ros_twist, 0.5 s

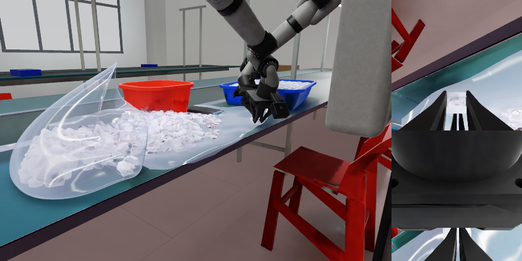R 304 -175 31, -52 35 -78, 56 83 0, 2. L 286 -164 16, 31 -21 -93, 55 83 0, 21. Camera -100 601 213, 62 -73 -27, -76 -65 0

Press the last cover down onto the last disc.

right_twist: {linear: {x: 0.003, y: -0.003, z: 0.011}, angular: {x: 0.00, y: 0.00, z: 0.00}}
right_gripper: {position: 0.002}
left_twist: {linear: {x: 0.000, y: 0.000, z: 0.000}, angular: {x: 0.00, y: 0.00, z: 0.00}}
left_gripper: {position: 0.012}
